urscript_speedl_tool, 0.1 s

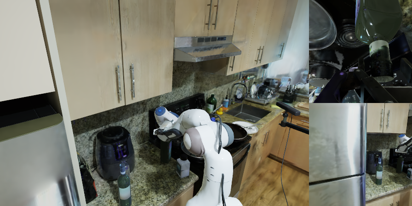R 91 737 1233, 16 78 60, -97 0 26, 61. Camera 1019, 0 38 93, 100 0 0

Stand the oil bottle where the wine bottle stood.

speedl(in_tool([-0.009, -0.001, -0.196, 0.00, 0.00, 0.00]), a=5)
rq_move(80)
